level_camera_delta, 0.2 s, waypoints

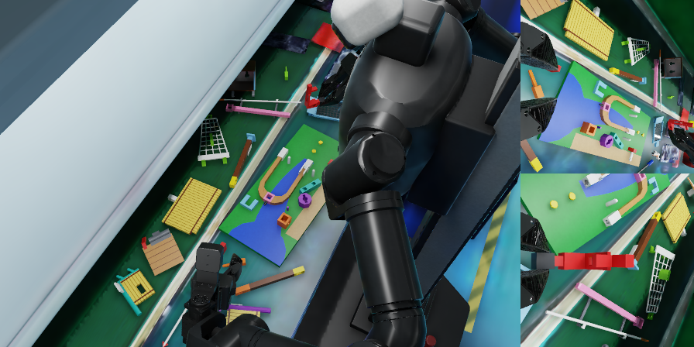R 192 1174 1066, -66 69 -29, -38 3 92, 18. L -80 1075 501, 14 57 81, 99 0 -17, 30. Camera 1265, 0 83 56, 100 0 0

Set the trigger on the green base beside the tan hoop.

R518500474501492500485 L500500500500500500499
